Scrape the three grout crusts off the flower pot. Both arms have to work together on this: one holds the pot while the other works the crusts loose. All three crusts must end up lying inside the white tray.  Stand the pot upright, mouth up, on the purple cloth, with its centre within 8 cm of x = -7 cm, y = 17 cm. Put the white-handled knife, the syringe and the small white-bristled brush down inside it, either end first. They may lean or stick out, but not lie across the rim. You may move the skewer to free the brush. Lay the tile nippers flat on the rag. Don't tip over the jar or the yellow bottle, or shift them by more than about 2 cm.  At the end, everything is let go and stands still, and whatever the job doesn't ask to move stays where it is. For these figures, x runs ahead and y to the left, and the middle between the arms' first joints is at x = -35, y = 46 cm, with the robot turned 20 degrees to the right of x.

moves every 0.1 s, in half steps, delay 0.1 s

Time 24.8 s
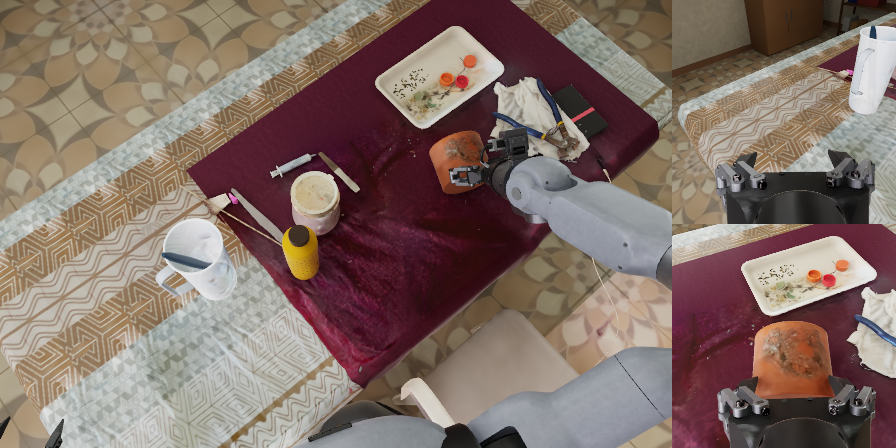C569 R574768384485583554597501526089e624653279 L378746256501559581600501498090e432713124

R500500500
R500500500
hold
hold
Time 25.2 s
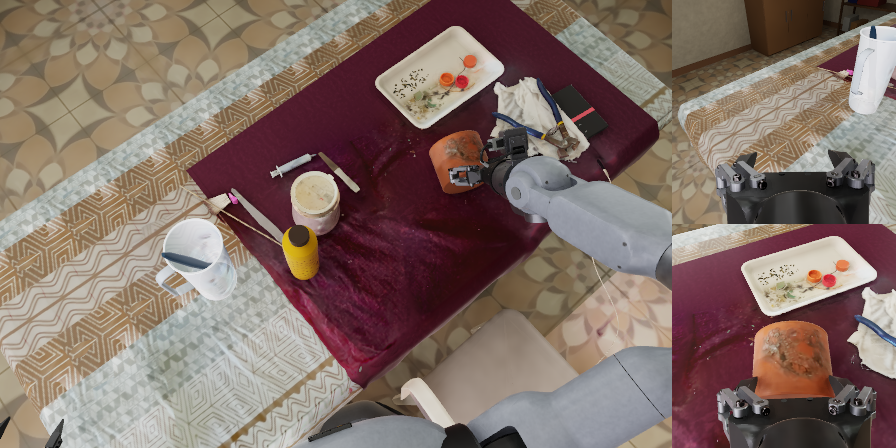C569 R574768384485583554596501526090e624653279 L378746256501559581600501498090e432713124

hold
R500498500
R500498500500500500495
R500498500502500500495
R500500500502500500495
R500502498500500500490
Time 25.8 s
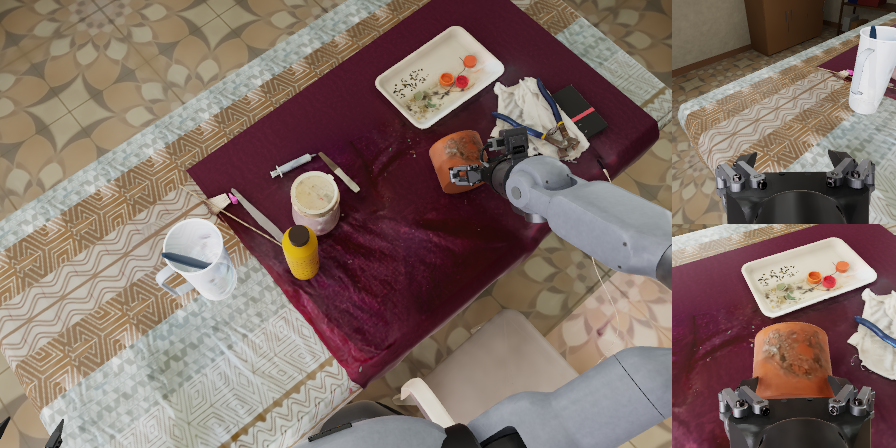C569 R574767384484582555596501526088e624653279 L378746256501559581600501498090e432713124

R500502498500500500495
R500502498500500500495
R500502498500500500495
R500502498500500500505
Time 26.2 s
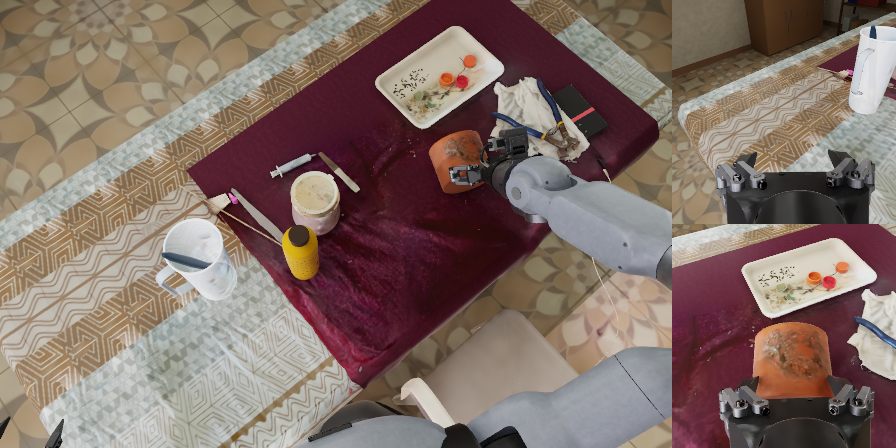C569 R574767384484582555596501526087e624653279 L378746256501559581600501498090e432713124

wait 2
R499502498494484499500
R498502493490468498500
R500502494490464498500
R503504495491464496500
R503504495491464494505e469478523
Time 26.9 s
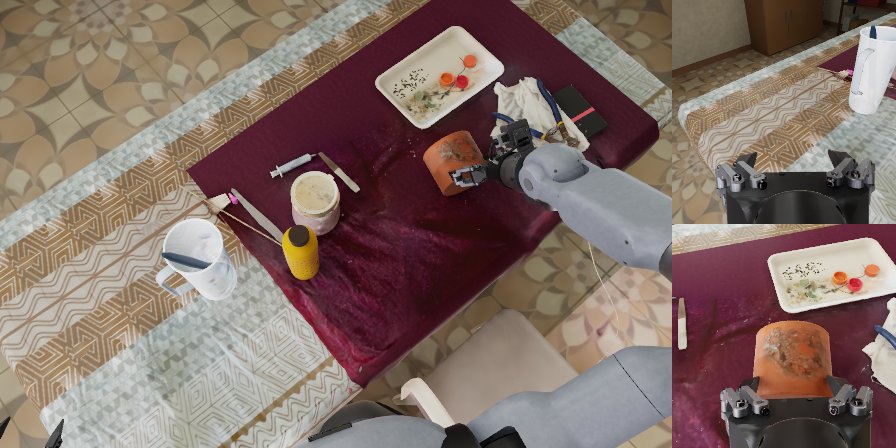C569 R573767383474585546588501547085e623652280 L378746256501559581600501498090e432713124

R503504497493464494500e462478529
R505506497493464494500
R505506497493464494500
R505506497494464492500
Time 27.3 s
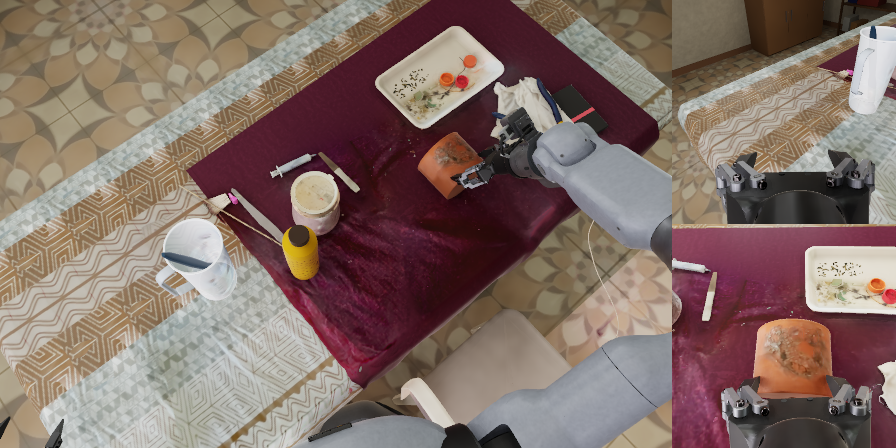C569 R572767382466588534572502569084e617649285 L378746256501559581600501498090e432713124

R503506497494462492500
R503506497494462490500
R503506497496462491505
R503506497496462491500
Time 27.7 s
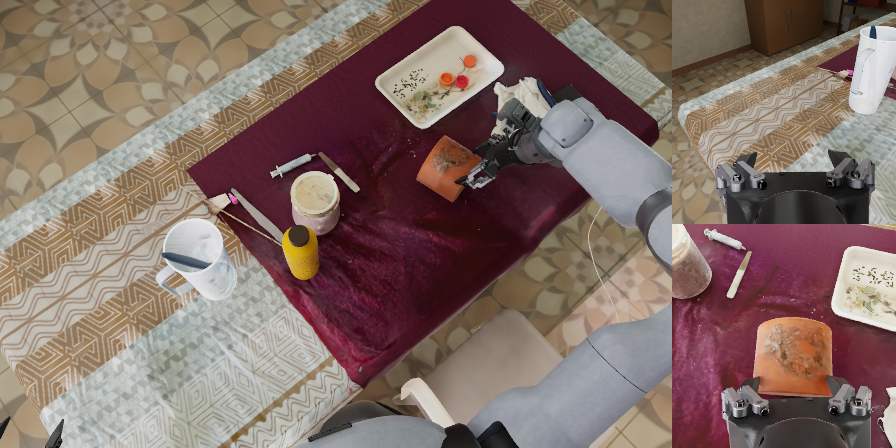C569 R572767381463590520550501587083e611649291 L378746256501559581600501498090e432713124

R503506495496464491500
R503506495496464491500
R503506495496462491500
R503506495498462491500
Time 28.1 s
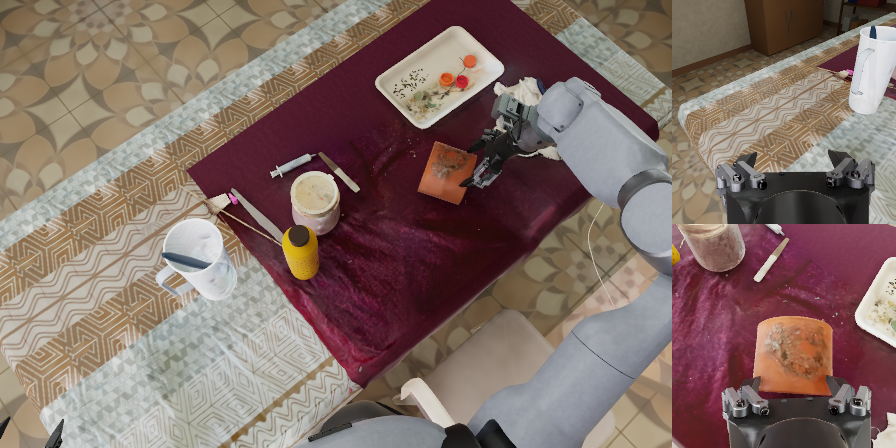C569 R572767380464593508525501597083e605649297 L378746256501559581600501498090e432713124

R503506495498462491500
R503508495498462491500
R503508495499462489500
R504508493501462490500
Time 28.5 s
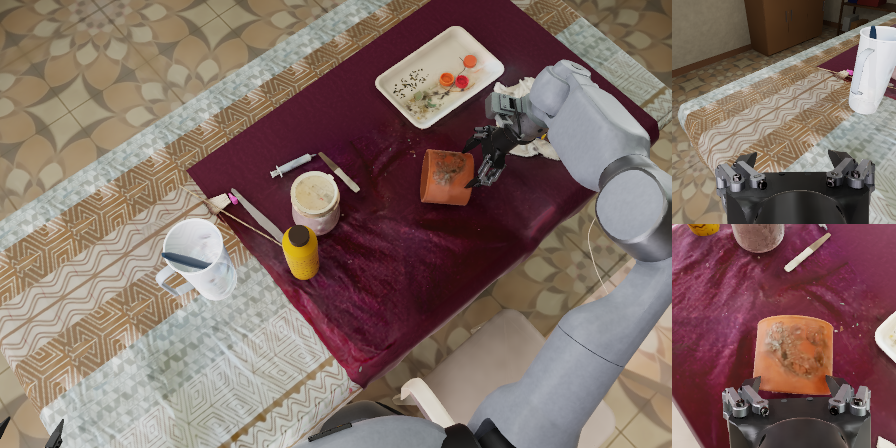C569 R572767379468595498497501600082e600651302 L378746256501559581600501498090e432713124

R504508493501460490500
R504508493500462492500
R506508493501462490500
R506508491501462490500
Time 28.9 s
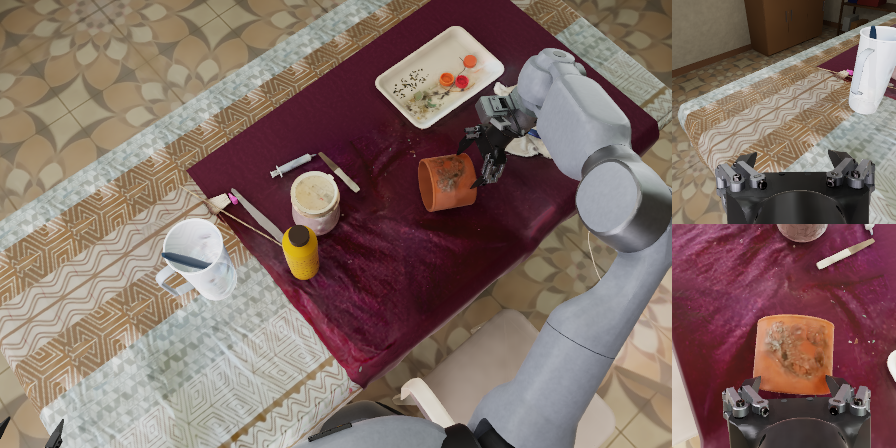C569 R572767379475596492470500595082e595652305 L378746256501559581600501498090e432713124

R506508491501460490500
R506508491502462492500
R506508491502462492500
R504508491504462493500
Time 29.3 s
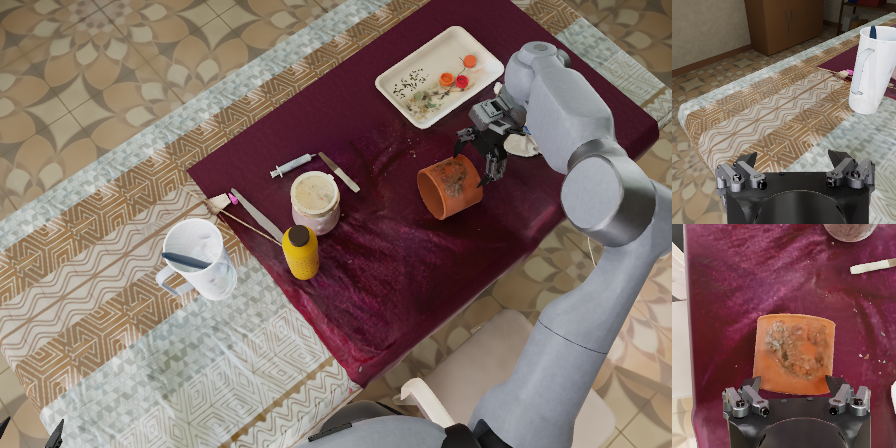C569 R573767378483598488445500583082e591651307 L378746256501559581600501498090e432713124

R504508491504460493500
R502498492501476496514
R500488492499492498508e524506494
R506488500498500500506e532516496
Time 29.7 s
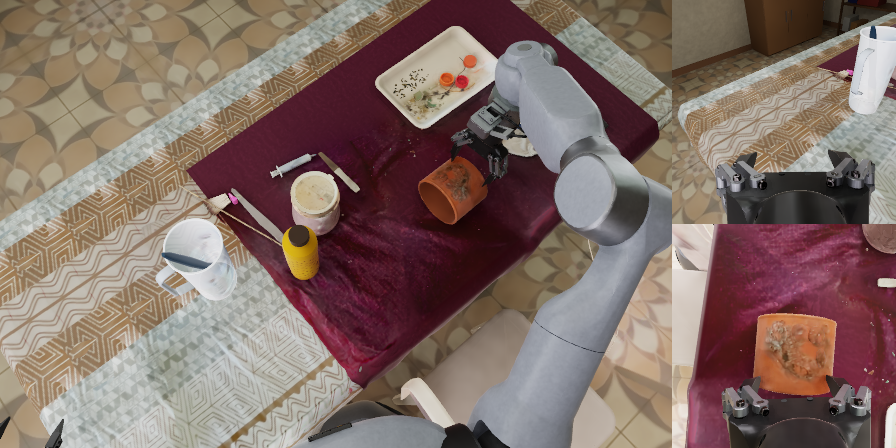C569 R574766377490599488429501570085e589651307 L378746256501559581600501498090e432713124

R505490514499504504500
R508494518500506502500
R510496517
R509494515501504502500e514516501
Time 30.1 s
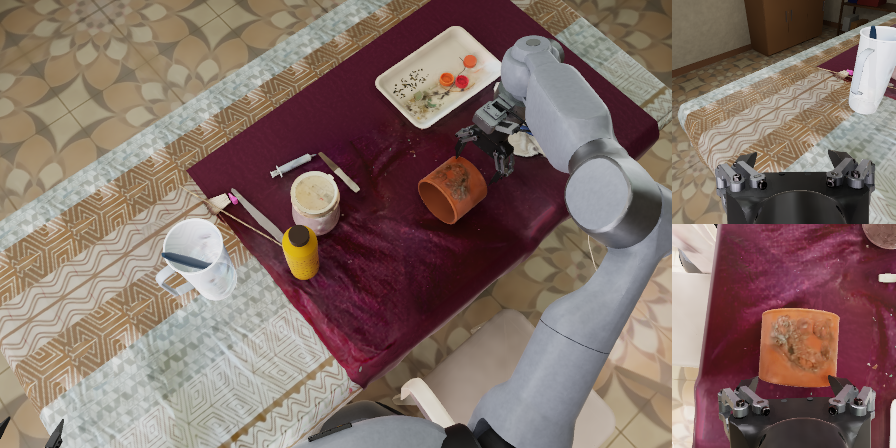C569 R576765378489598486431502572089e593654307 L378746256501559581600501498090e432713124

R507494514501504502500e518518502
R507496514500504502500
R503496513500504502500
R505496512
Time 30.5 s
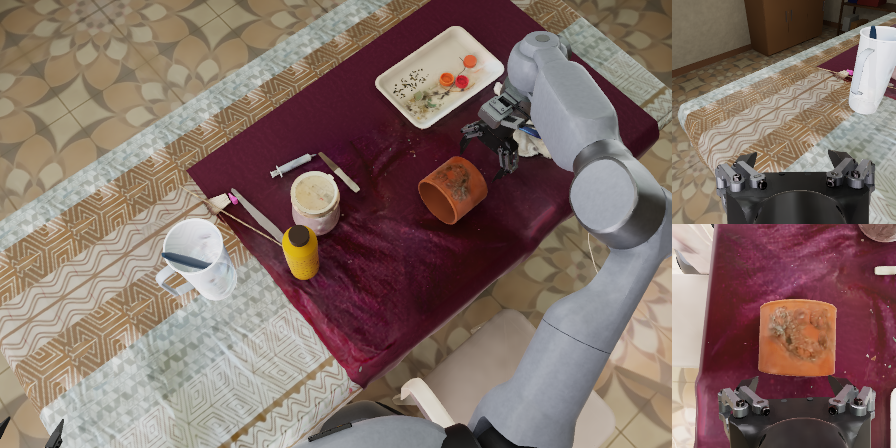C569 R579765380488598486433502574089e595656308 L378746256501559581600501498090e432713124

R504496509500502500500
R504496509500502500500
R501496511501502502500
R501496511501504502500
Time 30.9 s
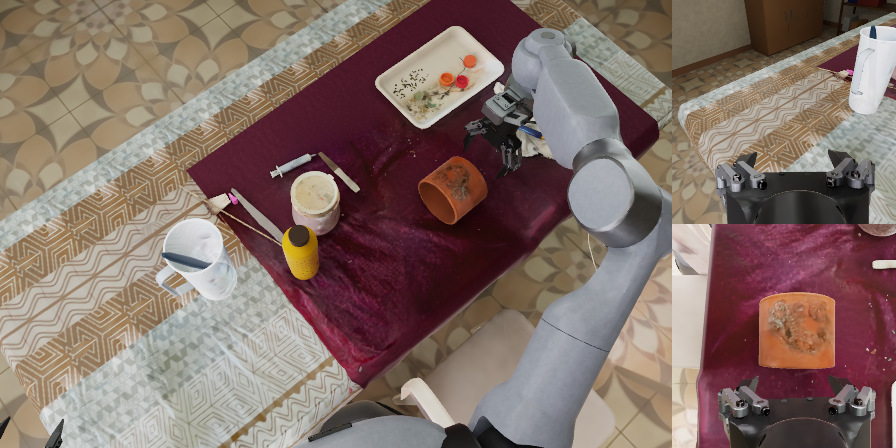C569 R580765382488598486434502575089e595658309 L378746256501559581600501498090e432713124

R504496509
R504496509
R504496509500502502500e507514504
R504496509e507514504
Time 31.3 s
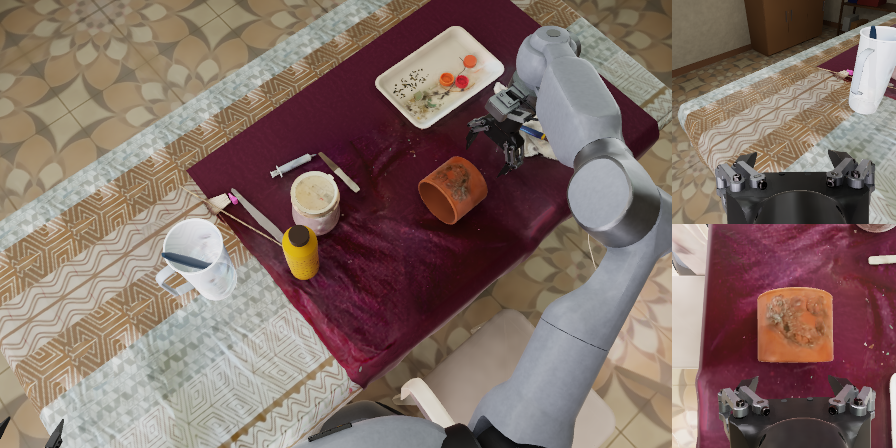C569 R581765383487598486436502577089e595659309 L378746256501559581600501498090e432713124

R503498511500504502500
R499496510
R499496506
R497496503
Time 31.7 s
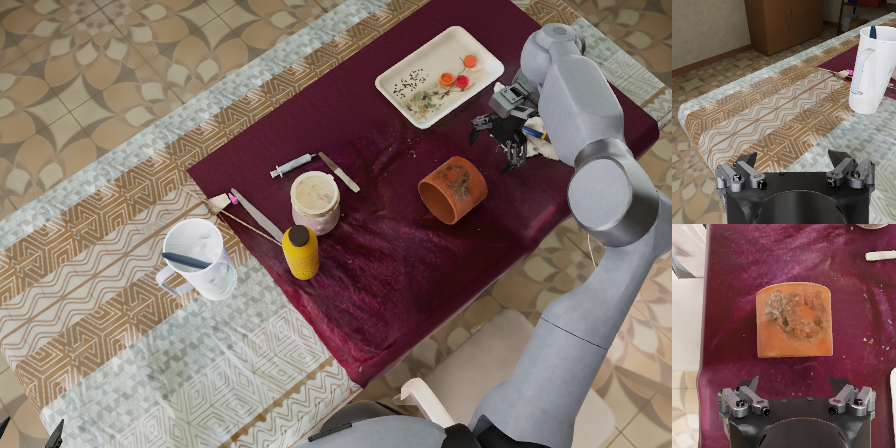C569 R583765384486598486437502578089e596661310 L378746256501559581600501498090e432713124

R495496503
R495496503
R495496503
R497496503
R497498503
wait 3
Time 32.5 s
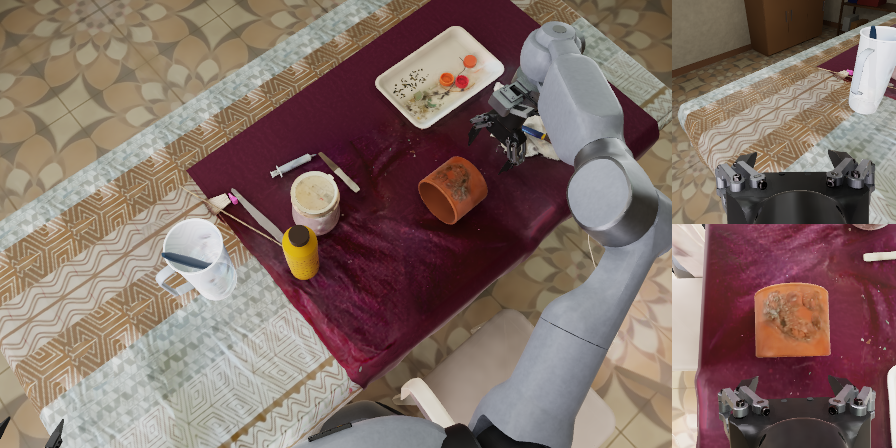C569 R582764384486598486437502578089e596661310 L378746256501559581600501498090e432713124

hold
R497512497500500500495 L502498500500502500460
R495522497500500500495 L506496500498506500460
R496530493500498498490 L506494500499508498460e484448496
R496532493500498498490 L504494501499508498468e483438494
